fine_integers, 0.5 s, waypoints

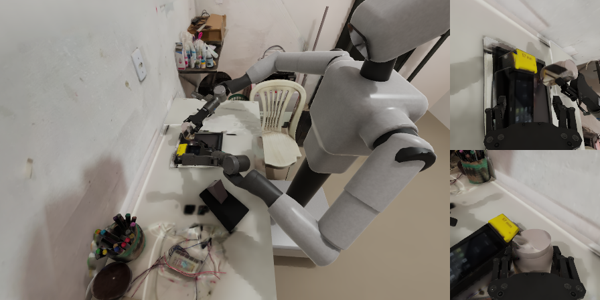R 621 -143 95, 60 73 -33, 78 -63 1, 60. L 547 12 102, 67 -57 -49, -3 -67 74, 72. Camera 390 522 721, 4 -65 -76, -100 -7 0
62091,-14257,9509,-20030,-9702,-14344,5964,54715,1226,10226,21711,3358,8476,7171

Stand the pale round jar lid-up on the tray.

62670,-13731,9612,-19631,-9238,-14838,1820,54711,1221,10209,21558,3396,8501,7240
